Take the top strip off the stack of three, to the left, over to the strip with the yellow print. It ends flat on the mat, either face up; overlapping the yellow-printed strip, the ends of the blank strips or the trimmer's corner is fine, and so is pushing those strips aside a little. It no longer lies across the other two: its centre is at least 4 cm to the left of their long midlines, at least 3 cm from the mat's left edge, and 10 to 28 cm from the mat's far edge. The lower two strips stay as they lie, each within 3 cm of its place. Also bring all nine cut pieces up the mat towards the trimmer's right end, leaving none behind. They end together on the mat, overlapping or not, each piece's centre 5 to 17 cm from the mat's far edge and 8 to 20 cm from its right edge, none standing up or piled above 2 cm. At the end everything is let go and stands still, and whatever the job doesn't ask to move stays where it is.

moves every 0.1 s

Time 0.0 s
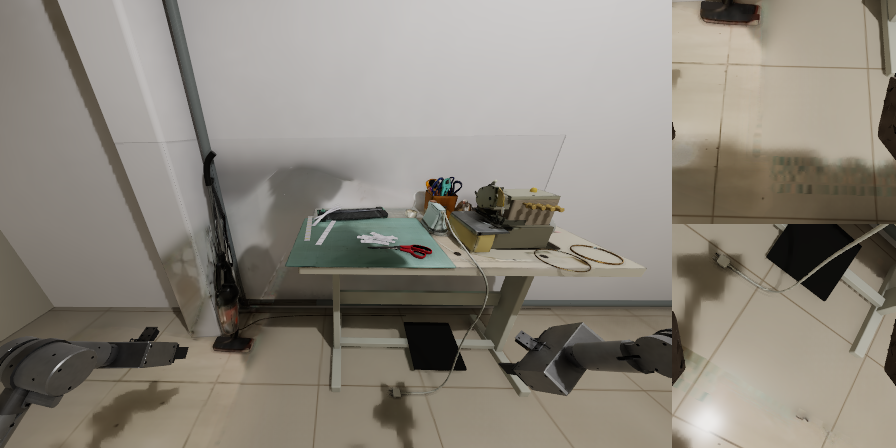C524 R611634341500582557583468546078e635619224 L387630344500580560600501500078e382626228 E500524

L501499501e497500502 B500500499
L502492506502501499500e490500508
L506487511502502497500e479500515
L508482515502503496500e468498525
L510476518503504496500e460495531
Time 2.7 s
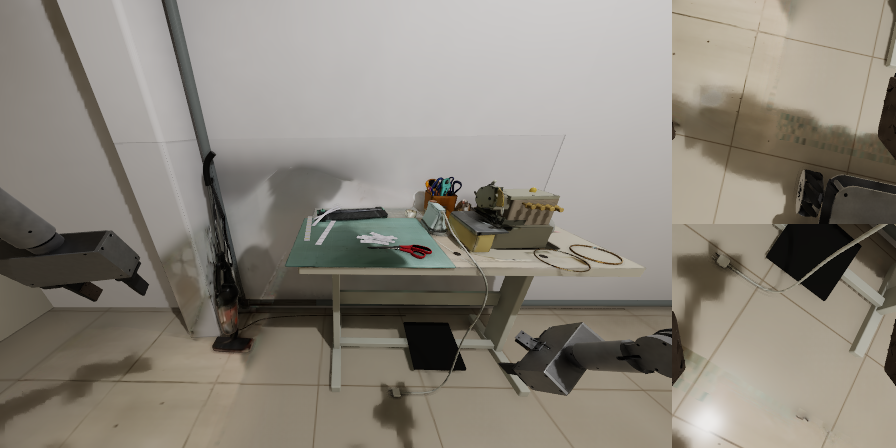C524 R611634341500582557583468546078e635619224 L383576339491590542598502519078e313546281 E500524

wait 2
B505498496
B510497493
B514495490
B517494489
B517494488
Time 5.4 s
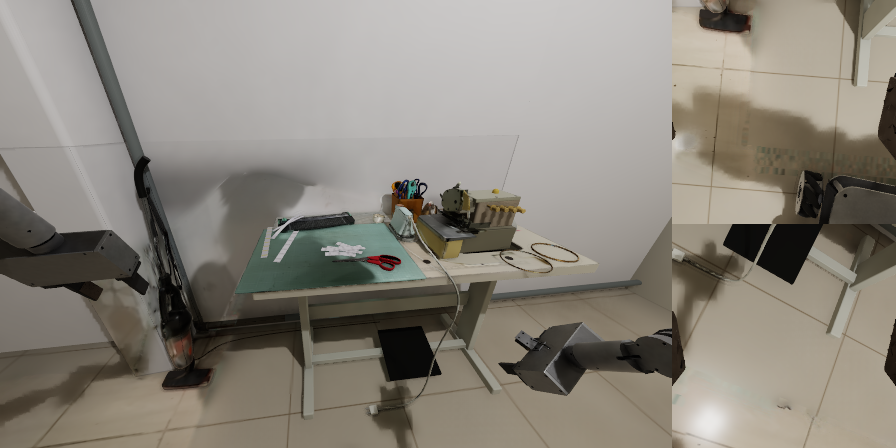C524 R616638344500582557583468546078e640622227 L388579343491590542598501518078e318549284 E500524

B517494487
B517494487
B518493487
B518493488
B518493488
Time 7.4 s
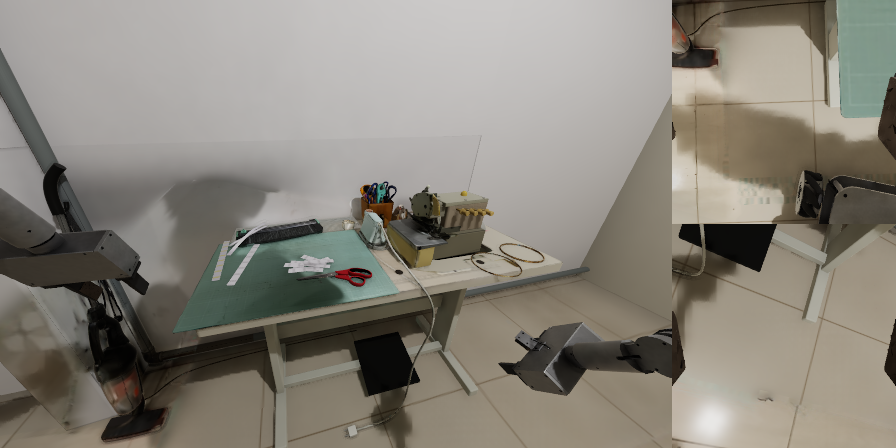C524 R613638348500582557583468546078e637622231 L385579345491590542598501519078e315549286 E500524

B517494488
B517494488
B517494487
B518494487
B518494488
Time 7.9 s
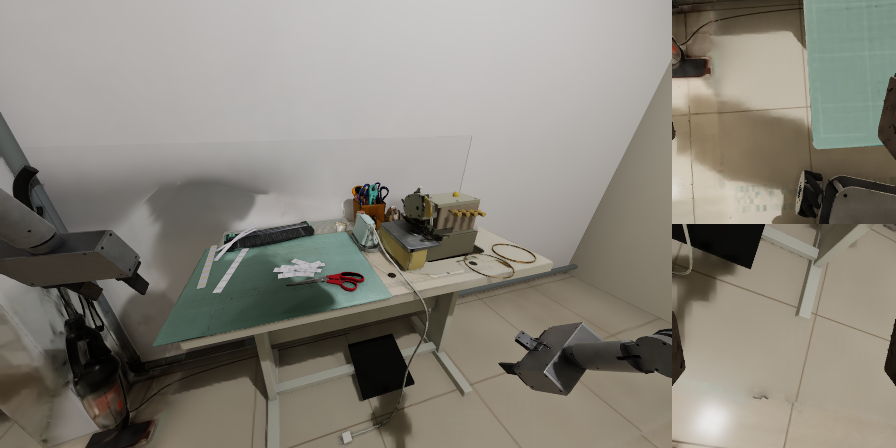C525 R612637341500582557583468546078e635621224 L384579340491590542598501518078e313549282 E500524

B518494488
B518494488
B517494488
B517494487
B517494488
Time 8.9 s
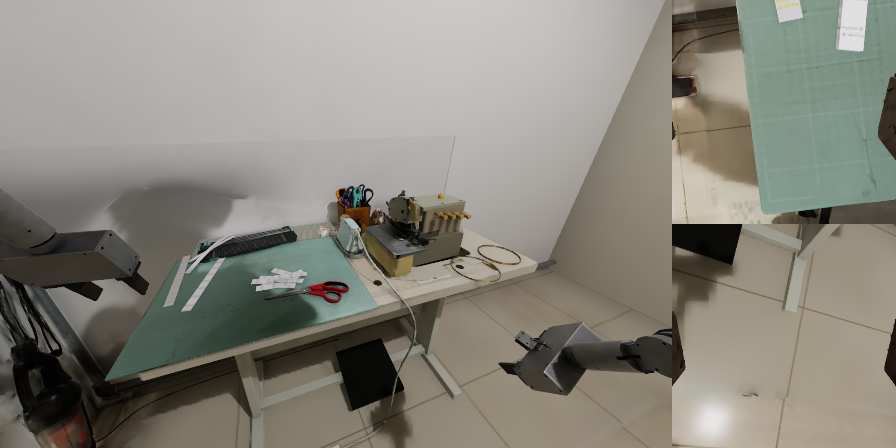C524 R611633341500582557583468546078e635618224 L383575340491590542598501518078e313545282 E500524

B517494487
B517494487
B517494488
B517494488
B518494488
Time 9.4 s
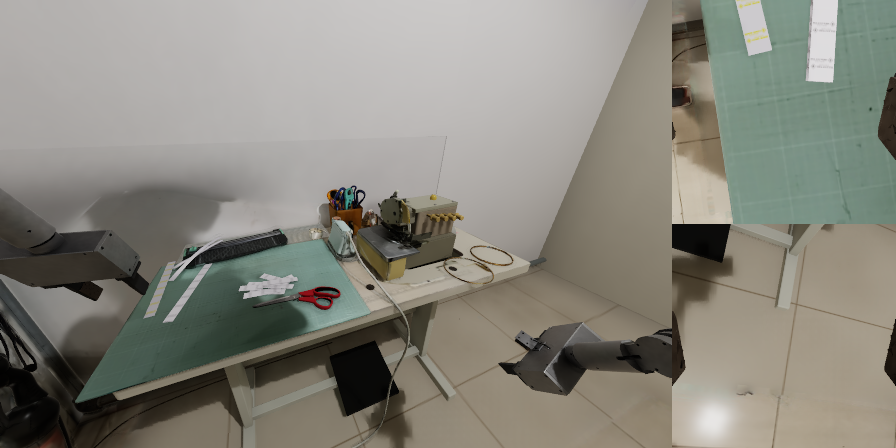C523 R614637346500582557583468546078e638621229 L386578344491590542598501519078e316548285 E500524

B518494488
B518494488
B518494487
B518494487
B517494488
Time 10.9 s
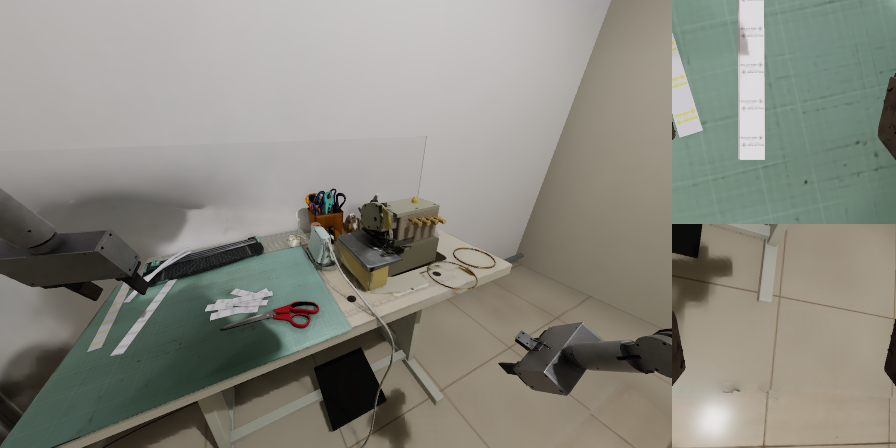C525 R613637344500582557582468547078e638621227 L385578340491590542598501519078e316548281 E503526

E673573
E673573
E630529
E560502
E514501
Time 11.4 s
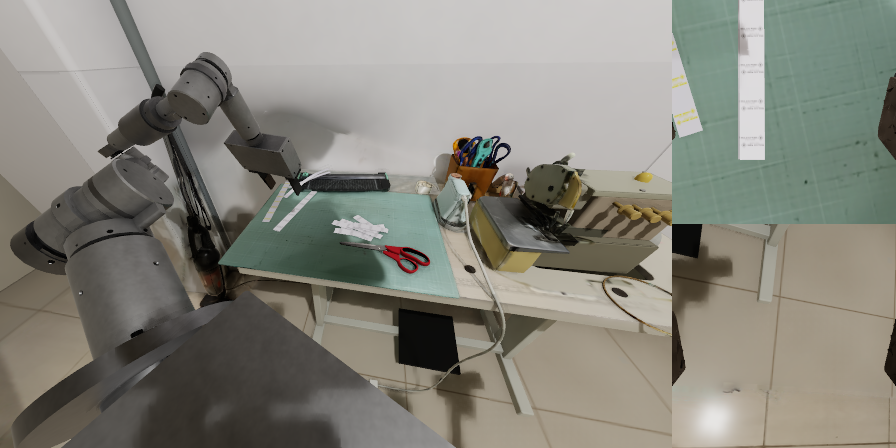C539 R653634255533582547594468490078e605618146 L466575385517590540591501458078e375545378 E534539

hold
hold
L501503503498500501500e501501500
L503511510494501503500e503502502
L506521519489501505500e507503504
L508530526486500507500e511503507
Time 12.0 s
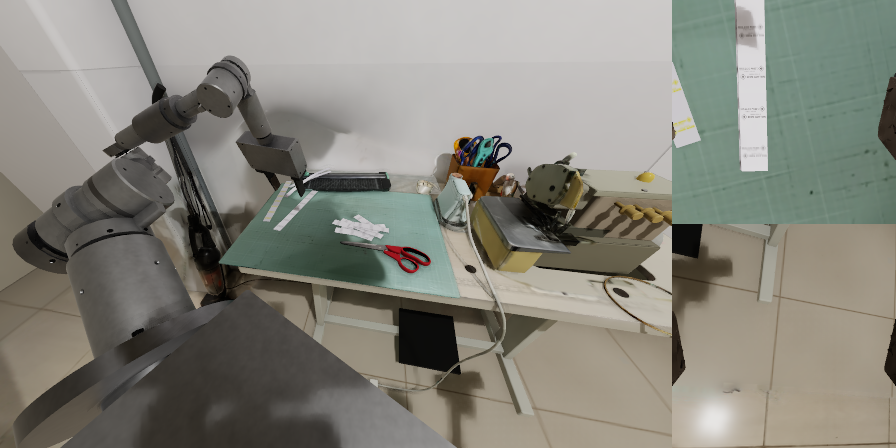C539 R653634255533582547594468490078e605618146 L468580390513594532590502457078e377546379 E535539

L507537531484499507500e513502508
L505540533483499507500e513502508
L501540533485499506500e514502508
L499536530488499504500e512502507
L497530523490498504500e510502505
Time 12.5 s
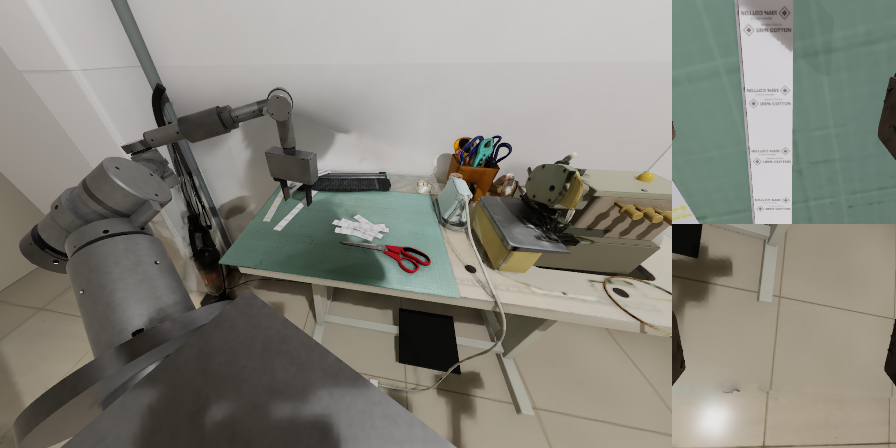C539 R653634255533582547594468490078e605618146 L469601408500600503591501458078e384547383 E535539

L498518514494498502500e507501504
L500506506e502501501
hold
hold
hold
hold
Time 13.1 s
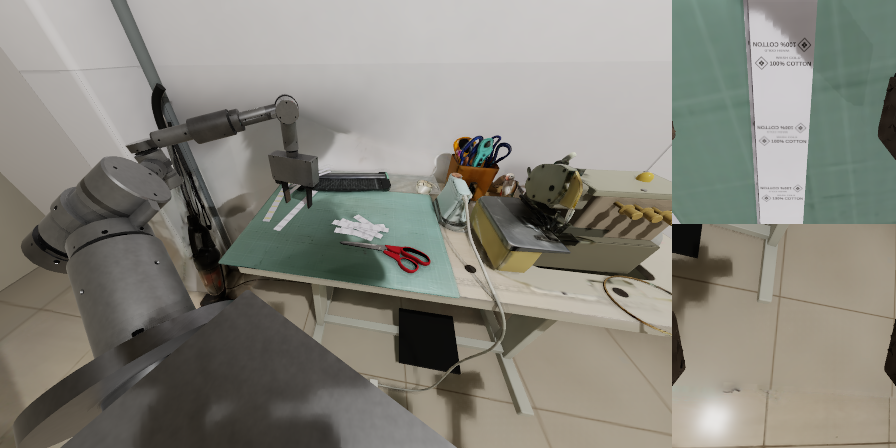C539 R653634255533582547594468490078e605618146 L469605410499600500591501459078e385547383 E535539

L500501500500501500468
L500502499500501500468
L500502499500500500486
L500503500
L500503500
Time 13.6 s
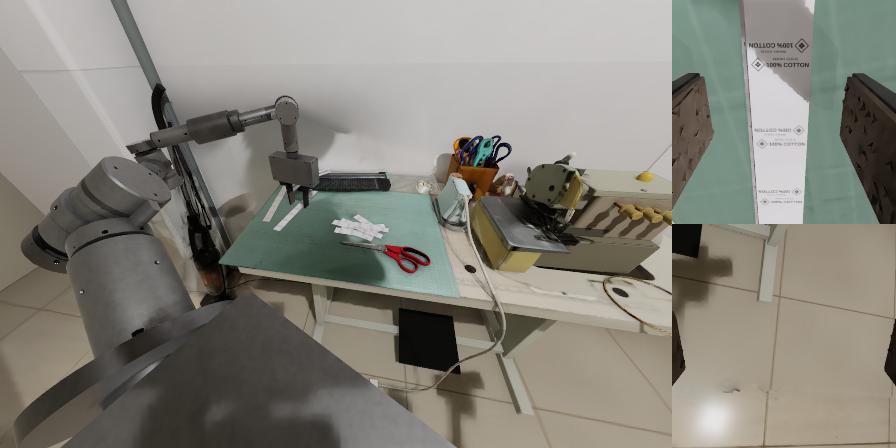C539 R653634255533582547594468490078e605618146 L469605410499600500591501459048e385547383 E535539

L500503500
L500503500
L500503500
L500502500
L500502500
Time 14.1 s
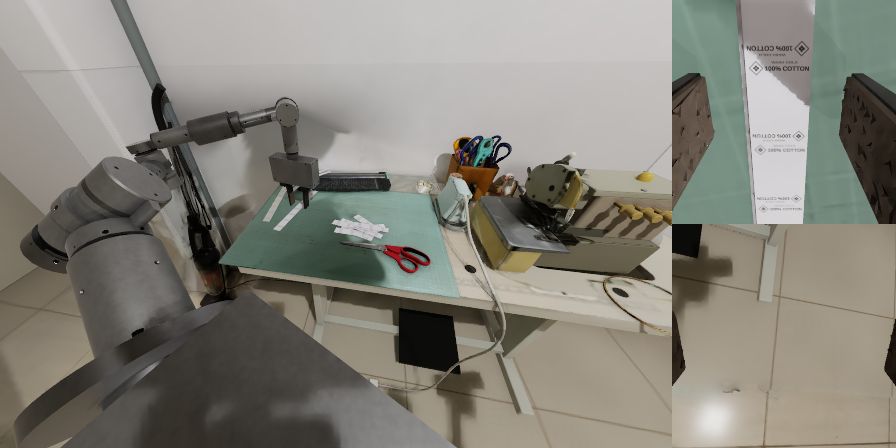C539 R653634255533582547594468490078e605618146 L469606410500600500591500459048e385548383 E535539

L500503500
L500503500
L500503500
L500503500
L500503500
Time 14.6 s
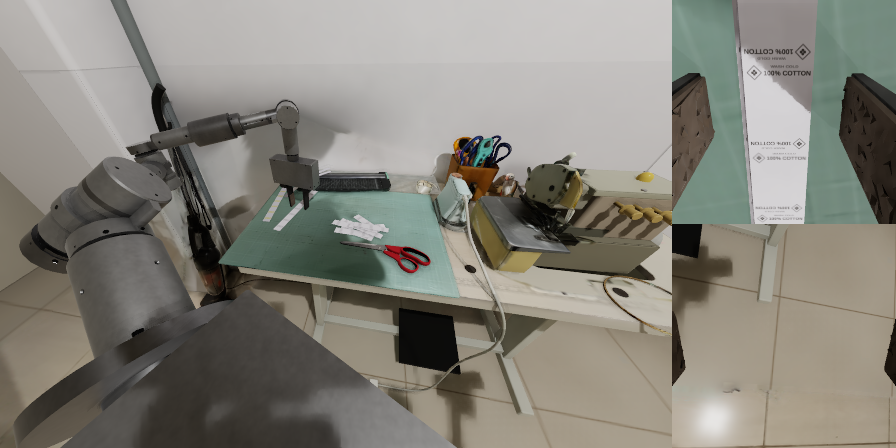C539 R653634255533582546594468490078e605618146 L469607410500600500591500459048e385548383 E535539

L500503500
L500503500
L500502500
L500502500
L500503500
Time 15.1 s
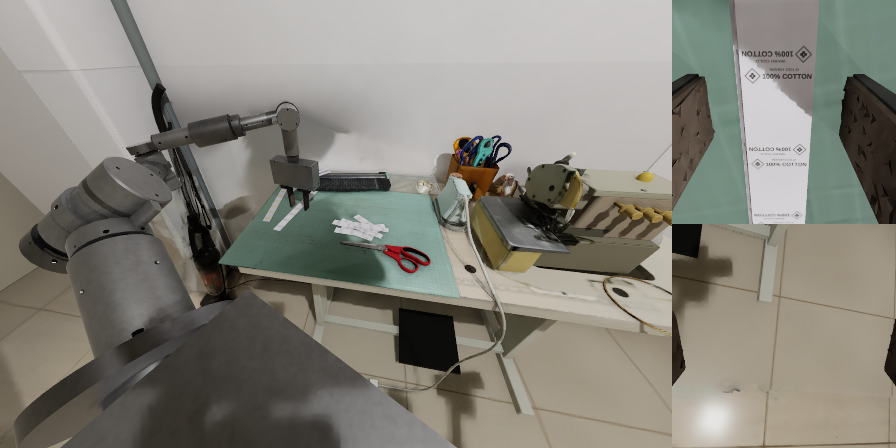C539 R653634255533582547594468490078e605618146 L469608410500600500591500459047e385548383 E535539

L500500500
L500500500
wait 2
L500496500
L500491500
L500494500
hold
L500500500500500500460
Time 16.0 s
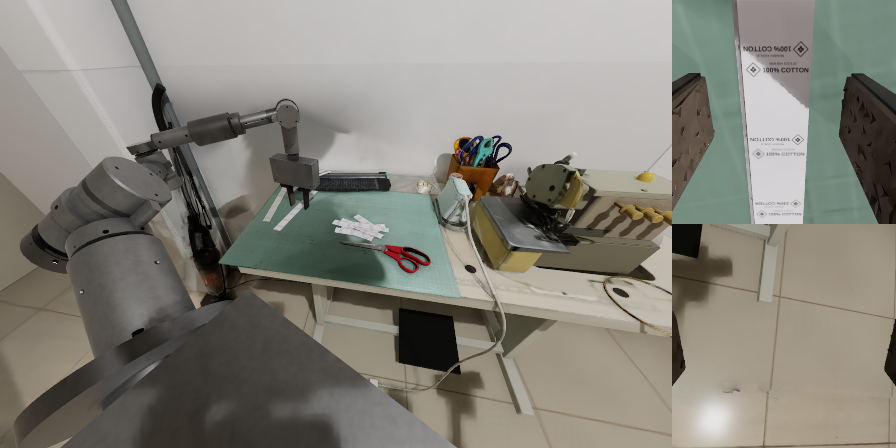C539 R653634255533582546594468490078e605618146 L469607410500600500591500459038e385548383 E535539

L500500500500500500460
L500500500500500500478
hold
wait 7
L499499498
L499499497
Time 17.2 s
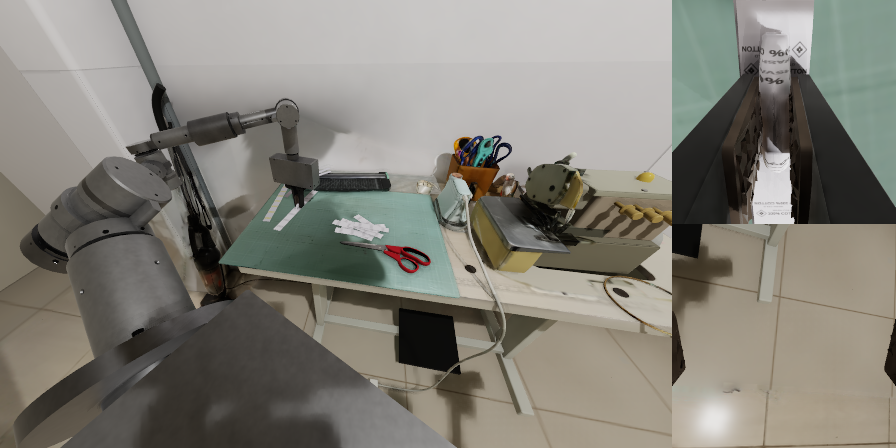C539 R653634255533582546594468490078e605618146 L469607410500600500591500459009e385548383 E535539

L499499496
L498499496
L498500496
L498500496
L498500496
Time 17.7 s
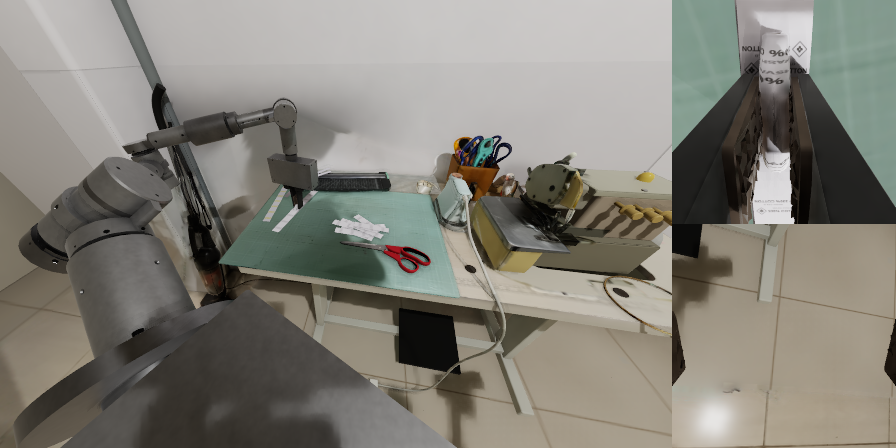C539 R653634255533582546594468490078e605618146 L468606408499600500591500459009e384547383 E535539

L498499496
L498500496
L499500497
hold
L499500498
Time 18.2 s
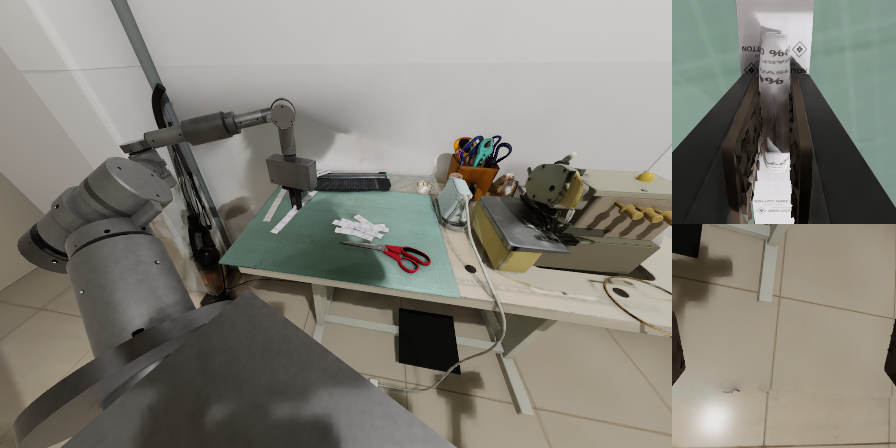C539 R653634255533582546594468490078e605618146 L468606406499600500591501459009e383547382 E535539

L499500497
L499500498
L499500498
L499500498
L499500498
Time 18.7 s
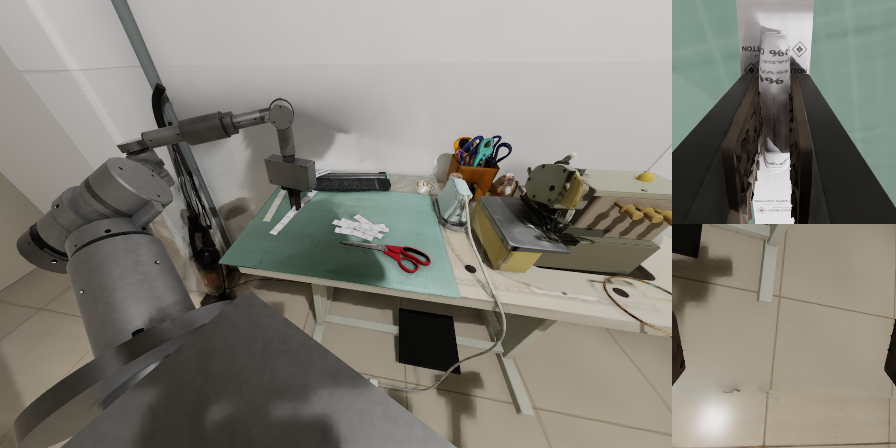C539 R653634255533582546594468490078e605618146 L467606405499600500591501459009e382546382 E535539

L499500498
L499500498
L499500498
L499499498
hold
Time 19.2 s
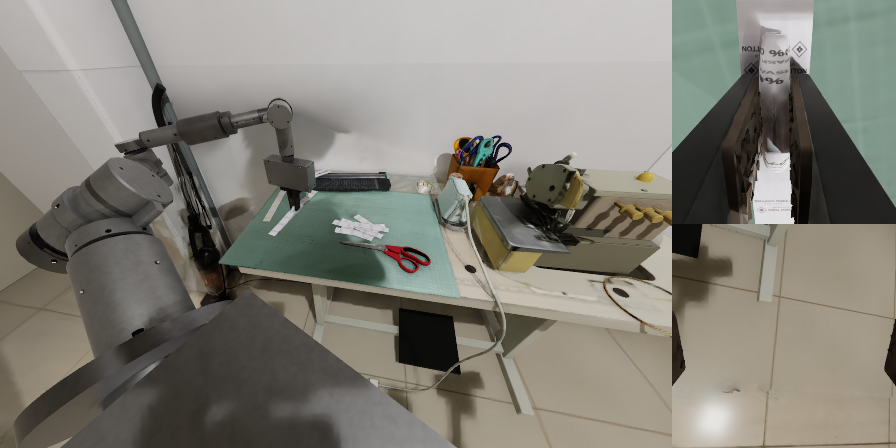C539 R653634255533582546594468490078e605618146 L466606404499600500591501459009e381546381 E535539

L499500498
L499500498
L499500498
hold
hold
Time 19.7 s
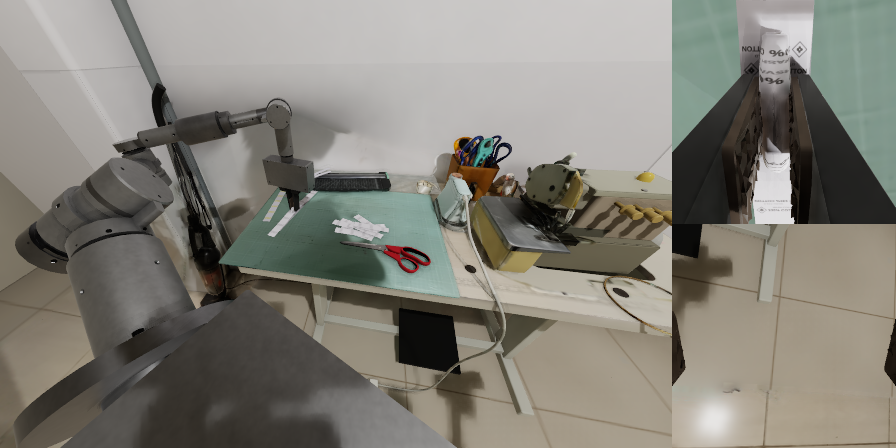C539 R653634255533582546594468490078e605618146 L466605403499600500591501459009e381546381 E535539

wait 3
L498500496
L496500492
L492500491
L490500491
L490500493
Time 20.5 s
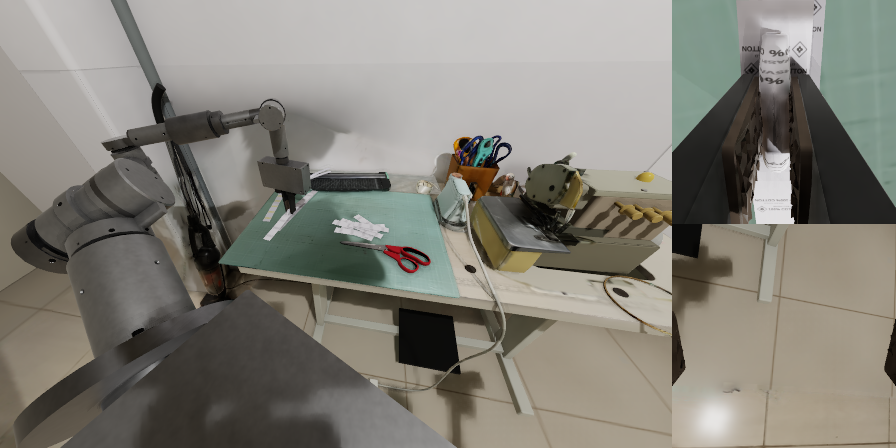C539 R653634255533582546594468490078e605618146 L463605399499600500591500459009e376544378 E535539

L490501493500499501500
L488501493
L487500494500499500500
L490500496
L489501497
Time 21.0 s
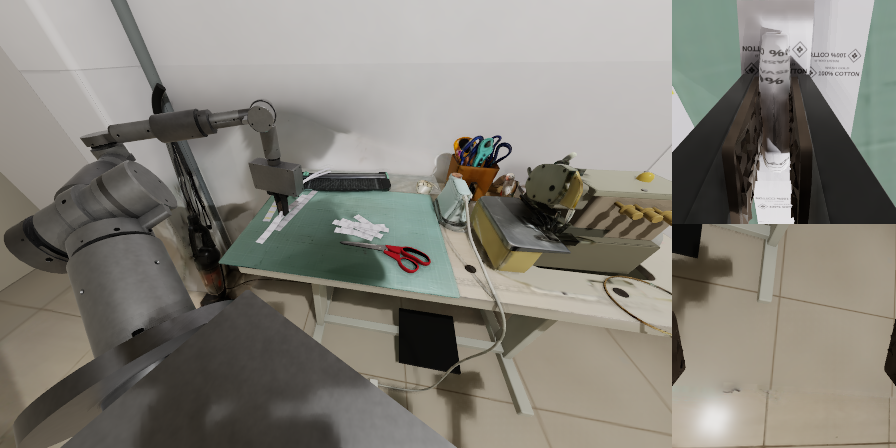C539 R653634255533582546594468490078e605618146 L457605397499600500592501460009e371540375 E535539

L487501498500498500500
L485501498
L491501498
L491501500
L488500502500499500500
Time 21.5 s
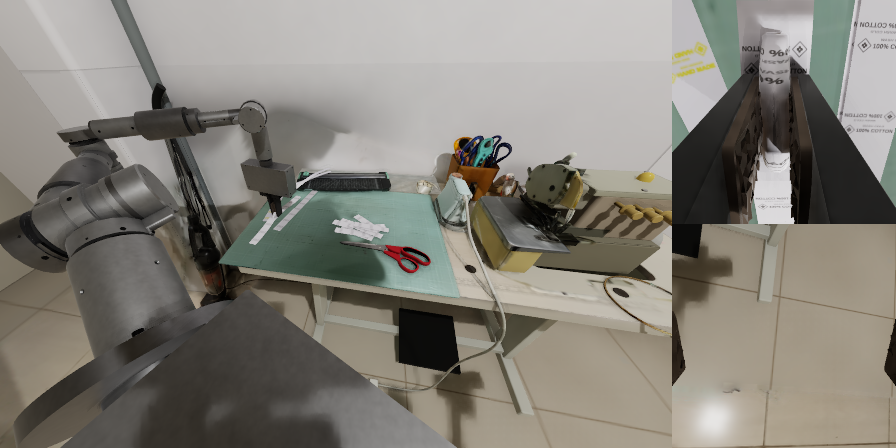C539 R653634255533582546594468490078e605618146 L452605396499600500592501462009e366537371 E535539

L488500502
L490501502500498501500
L491501502
L495501501
L498501500
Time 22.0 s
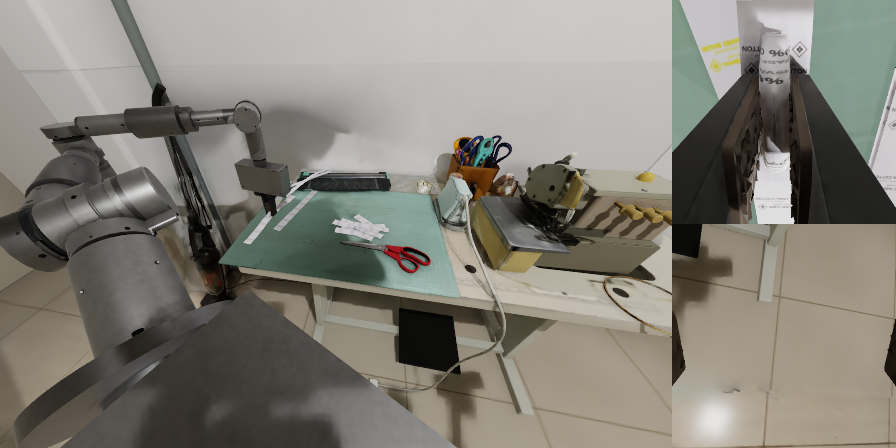C539 R653634255533582546594468490078e605618146 L448605397499600500593501464009e363534368 E535539

L500500500500500500516
L500500500500500500516
L500500500500500500505
hold
hold
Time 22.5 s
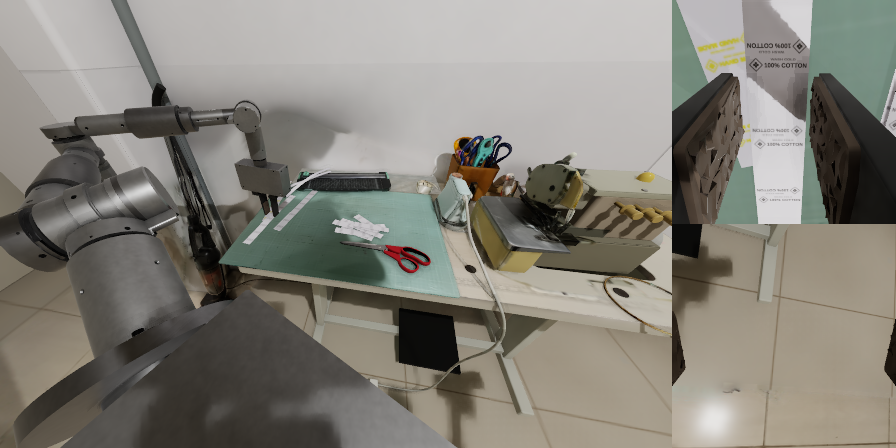C539 R653634255533582546594468490078e605618146 L448605397499600500593501464025e363534368 E535539

hold
L500496500
L500493500
L500483500500500500540
L500474500500500500540
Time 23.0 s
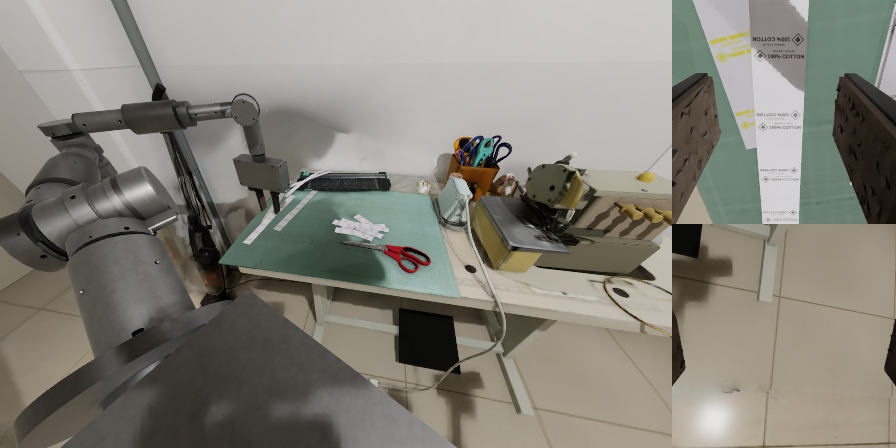C539 R653634255533582546594468490078e605618146 L448600397499600500593501464053e364532368 E535539

L501468501500500500535
L501465501500500500514
L501479501
L501494500
hold
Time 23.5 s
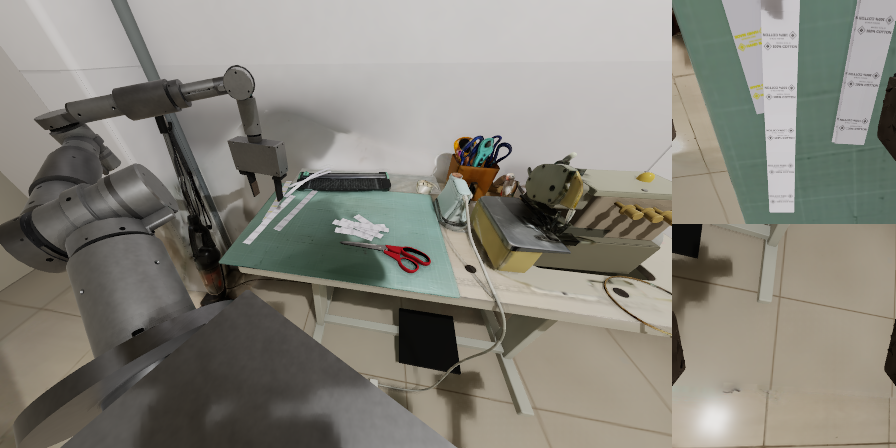C539 R653634255533582546594468490078e605618146 L448589397499600500593501464078e365529369 E535539

hold
L501501501500501499500e500502500
L506503502499505498500e503509504
L514507503497509497500e509517511
L523509504496514496500e515524516
L531510504495519495500e522529521
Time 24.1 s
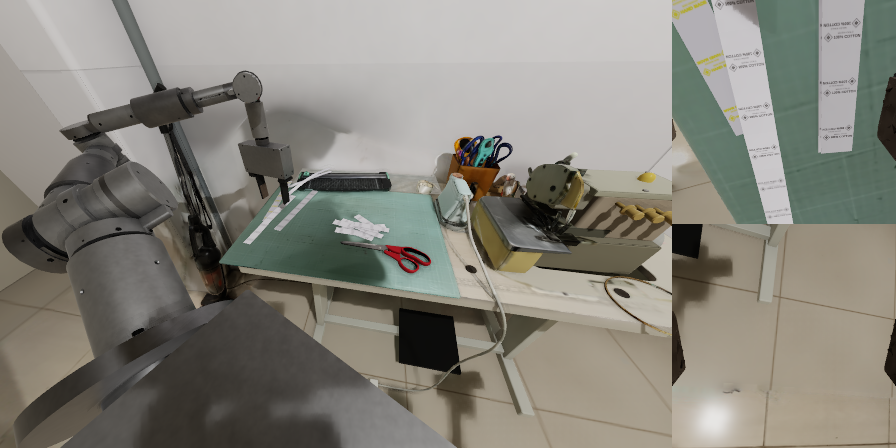C539 R653634255533582546594468490078e605618146 L455593398503600495586495449078e370536373 E535539

L539511502495523494500e529533524
L547511500495527493500e538533526
L555510497495530493500e547531528
L561508494496533494500e556527528
L565504489498535494500e564521527
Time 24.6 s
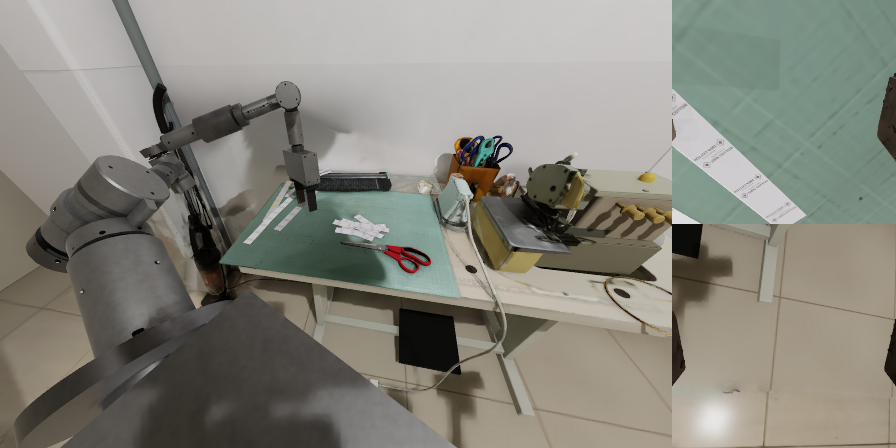C539 R653634255533582546594468490078e605618146 L481599396507598482545481413078e394551386 E535539

L568500485499536495500e569514523
L567497481500537497500e573506519
L564493479501536498500e572499513
L559490478502534498500e569494508
L552488478503531499500e562490503
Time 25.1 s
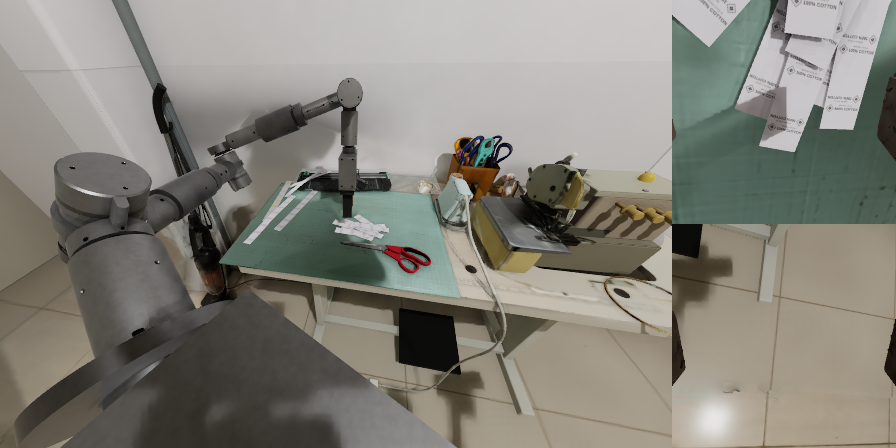C539 R653634255533582546594468490078e605618146 L513597386498598481481481404078e429553393 E535539

L544488479503527500500e555488499
L535489482503521500500e545488497
L525491486503516500500e532490496
L515494492502510500500e519494497
L506498497501503500500e508498499
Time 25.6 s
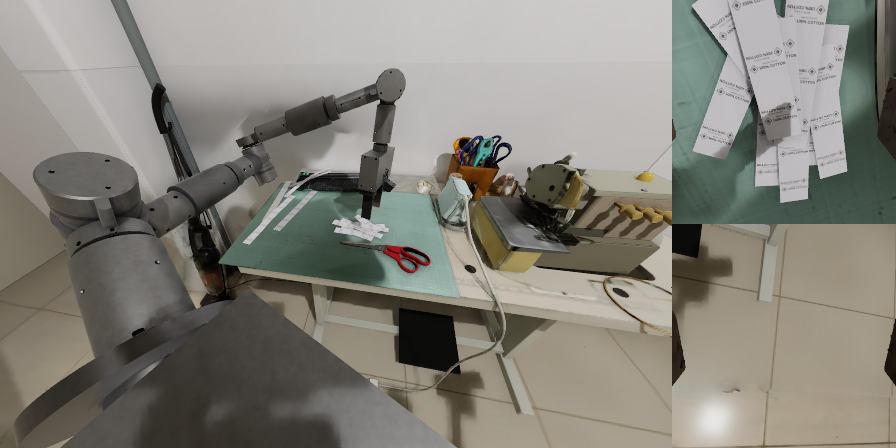C539 R653634255533582546594468490078e605618146 L527592378493599487454485413078e447548392 E535539

hold
hold
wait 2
L500512500e496499501
L499535501e487496502
L496540502500499501500e485495502
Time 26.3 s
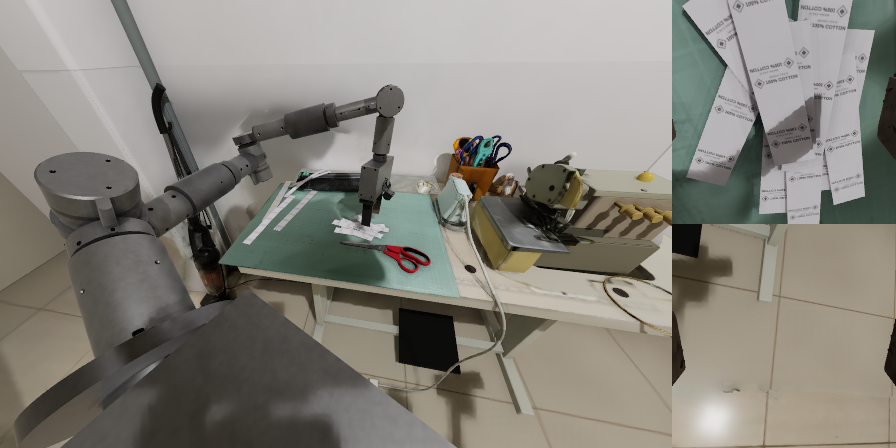C539 R653634255533582546594468490078e605618146 L527599378493599487454486413078e445547392 E535539

L496521502e492497501
L498505501
L500500500
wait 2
L501502499
L502506498500501499500
L501508498
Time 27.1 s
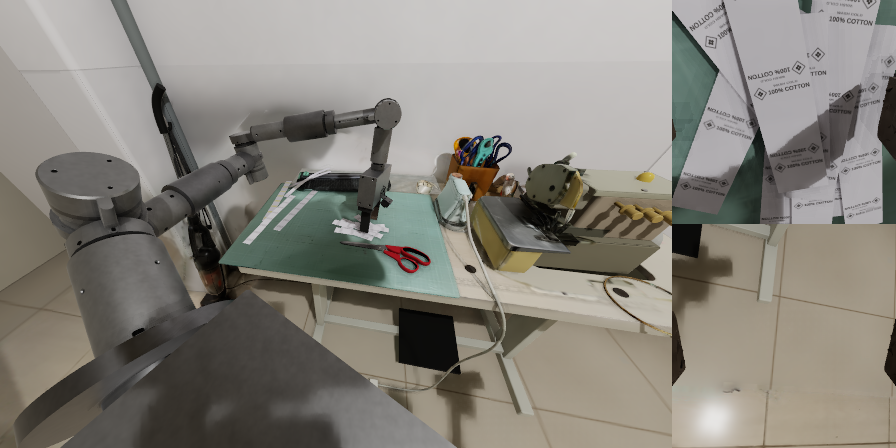C539 R653634255533582546594468490078e605618146 L527605378493599487454486412078e443547393 E535539

L500508499
L499506500
L499504500
L500502499
hold
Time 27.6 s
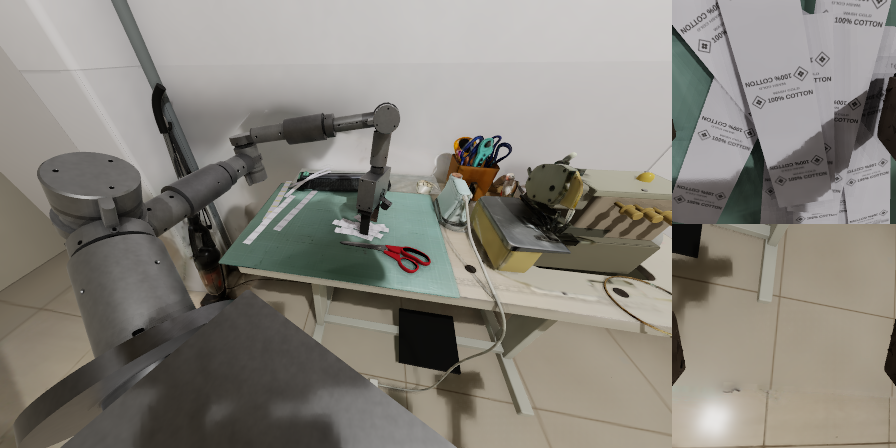C539 R653634255533582546594468490078e605618146 L527607378494599488454486412078e442548393 E535539

hold
L499500499
L498500497
L498500497
L498500496
L497500495
L498500496
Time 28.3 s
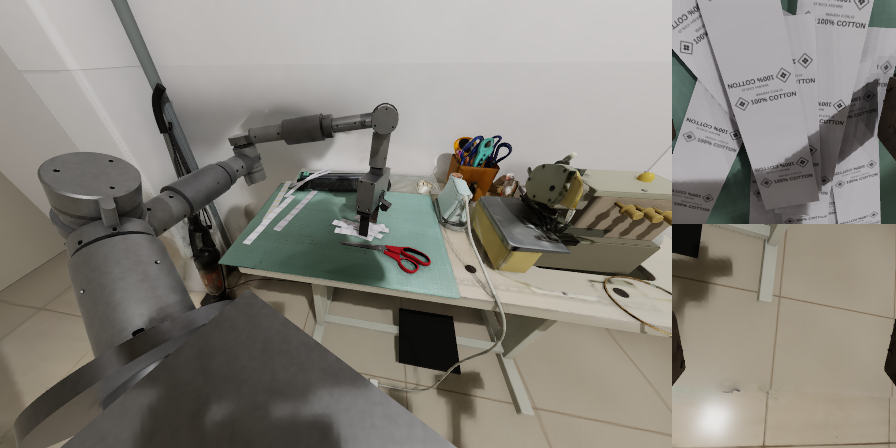C539 R653634255533582546594468490078e605618146 L526607377494599488454486412078e442548393 E535539

L498500497
L498501497
L498501497
L498502497
L498502497
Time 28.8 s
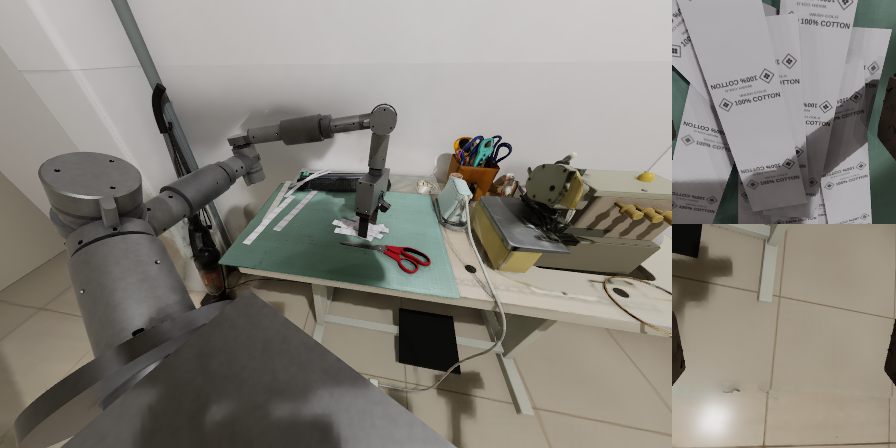C539 R653634255533582546594468490078e605618146 L525607375494599488454487412078e441548393 E535539

L498501497
L498501497
L498501497
L499500498
L499500498502500500500
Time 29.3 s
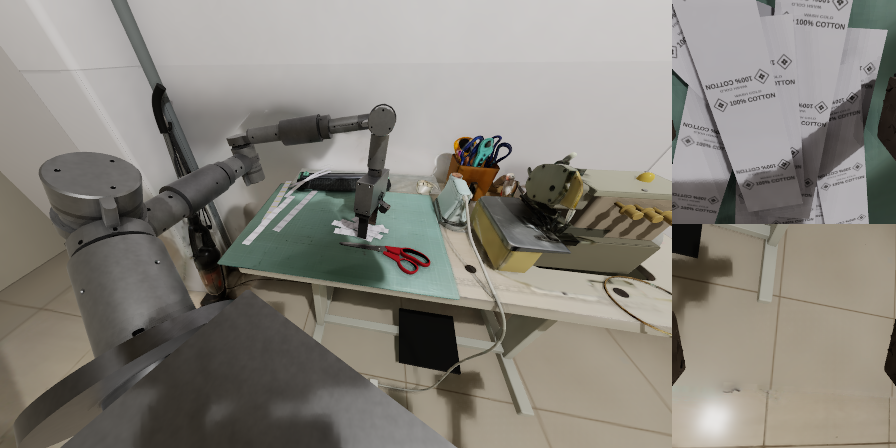C539 R653634255533582546594468490078e605618146 L525607374494599488454487412078e440548393 E535539

L499501498503500499500
L499501498503500499500
L499502499504500498500
L499504500506500497500
L499505500506500497500
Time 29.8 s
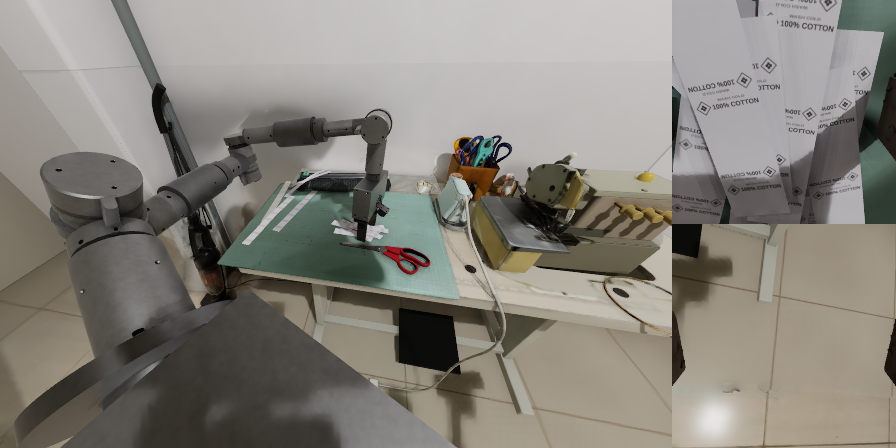C539 R653634255533582546594468490078e605618146 L524608373498600496453496412078e438548393 E535539

L499504500506500497500
L499502500503500498500
hold
L500500500500500500495
L500500500500500501495
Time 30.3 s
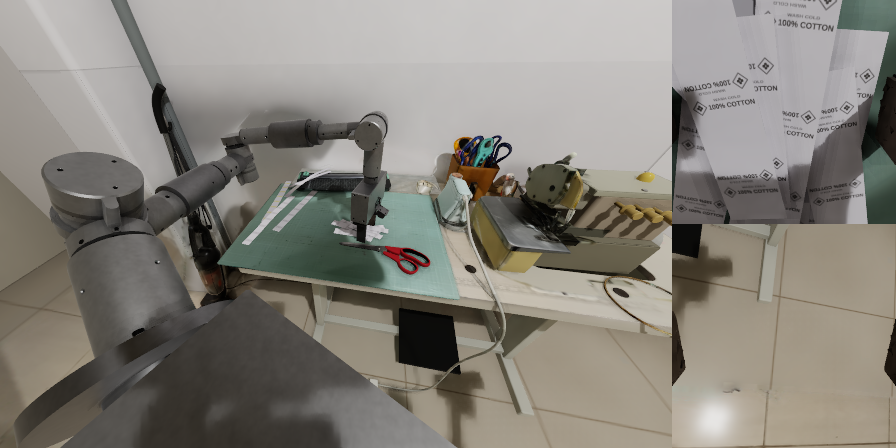C539 R653634255533582546594468490078e605618146 L524608373500600500453500412075e437548393 E535539

L499501500500500501495
L500500500500500500495
L500500500500500500495
L500500500500500500495
L500500500500500500495
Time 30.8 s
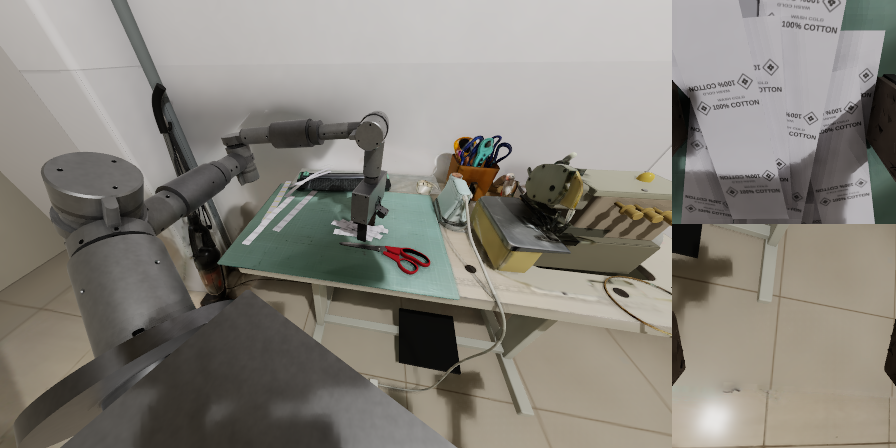C539 R653634255533582546594468490078e605618146 L524608373500600500453500411068e437547393 E535539

L500500500500500500495
L500500500500500500495
L500500500500500500495
L500500500500500500495
L500500500500500500495
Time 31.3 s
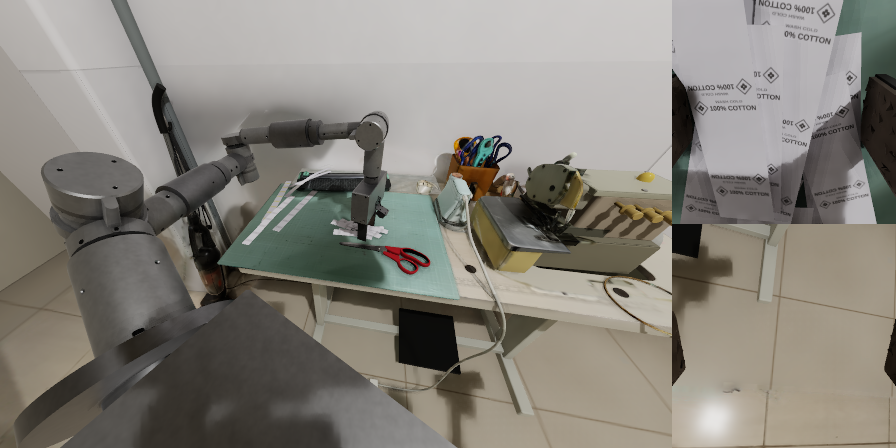C539 R653634255533582546594468490078e605618146 L524608374500600500453500411063e437547393 E535539

L500500500500500500495
L500500500500500500495
L500500500500500500508
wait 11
L500498500
L500497500
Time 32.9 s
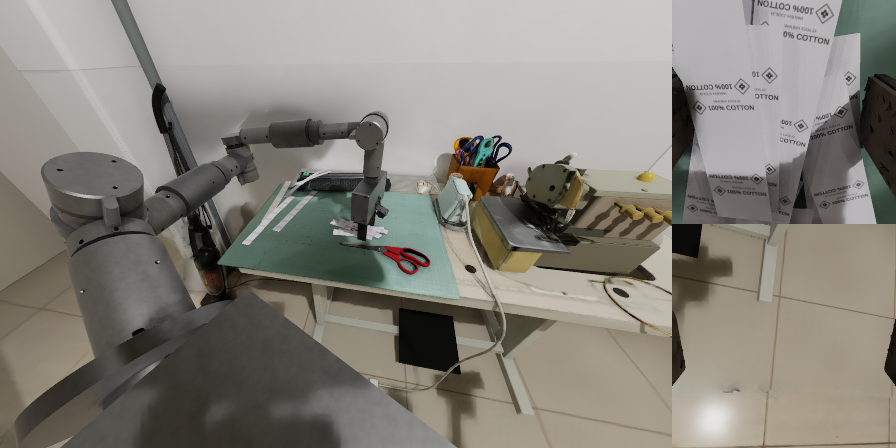C539 R653634255533582546594468490078e605618146 L524608373500600500453500412062e437547393 E535539

L503498502500502500500
L506499505500503500500
L509499507500504500500
L511499508500505500500
L509500506500504500500
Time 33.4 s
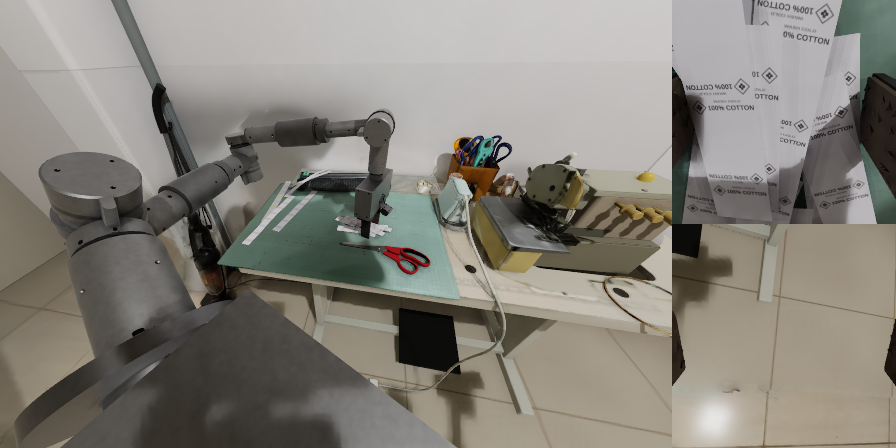C539 R653634255533582546594468490078e605618146 L528608376500600500447500415062e440547393 E535539

L508500507500504500500
L510500508500505499500
L512500509500505499500
L510500507500504500500
L510500507500504500500
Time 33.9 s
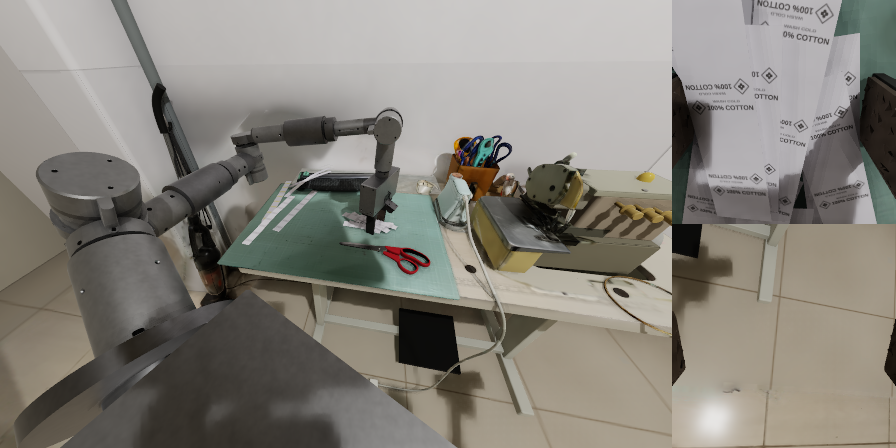C539 R653634255533582546594468490078e605618146 L532608380500600500440500420062e444547392 E535539

L511499508500506500500
L511499509500506500500
L511500509500505500500
L511500509500505500500
L511500508500505500500
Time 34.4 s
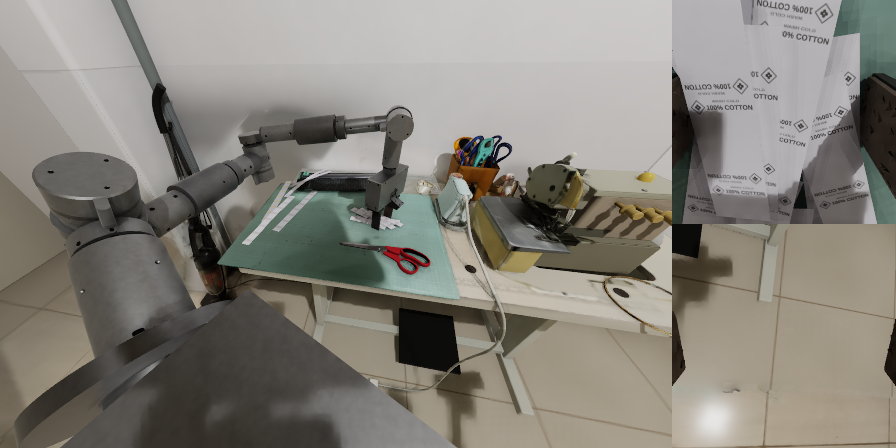C539 R653634255533582546594468490078e605618146 L538608384500600499433499426062e449546391 E535539

L512500508501505500500
L512500508501505500500
L511499509500505500500
L511499509500506500500
L511500509500506500500
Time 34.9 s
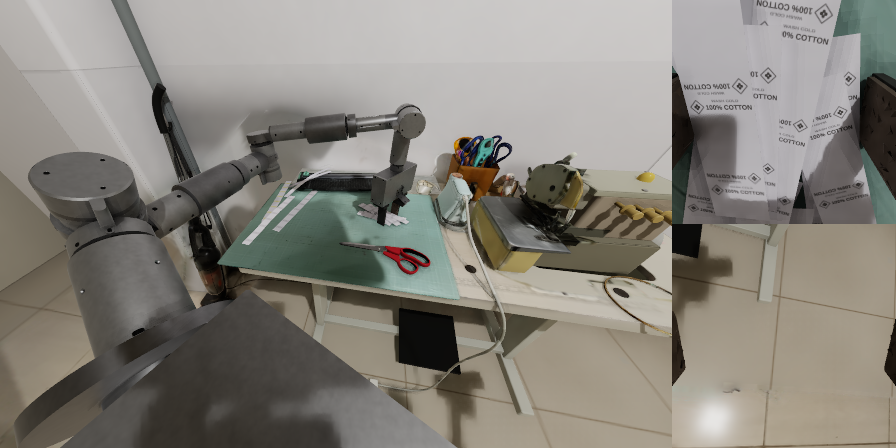C539 R653634255533582546594468490078e605618146 L543608389499600500426500433062e454546390 E535539

L511500508500505500500
L512499508500505499500
L512499508500505499500
L511500509500505500500
L510500507500504500500
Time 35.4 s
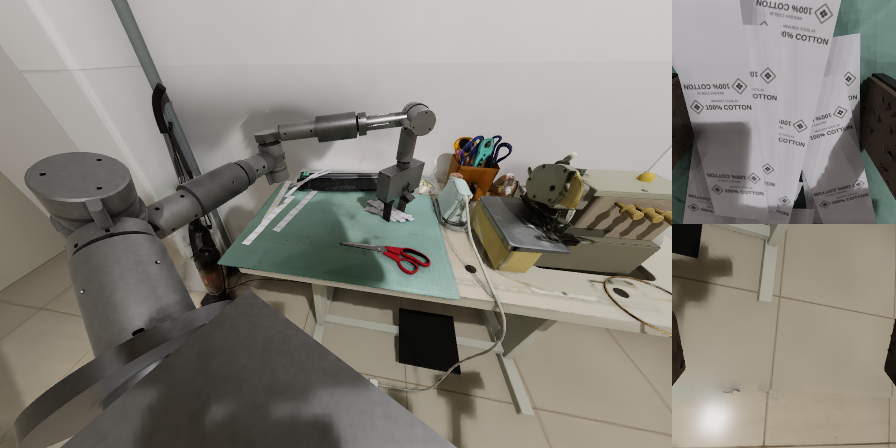C539 R653634255533582546594468490078e605618146 L550608393500600500419500442062e460545388 E535539

L510500507500504500500
L511500508500505500500
L509499506500504500500
L507500505500503500500
L507501505500504500500
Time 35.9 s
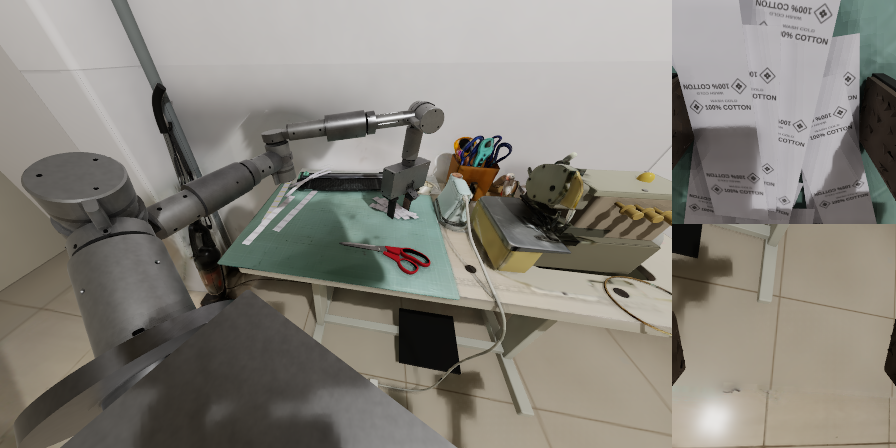C539 R653634255533582546594468490078e605618146 L554608397500600500415500447062e465544386 E535539

L505501503500502500514
L502500501500500500509
hold
hold
hold
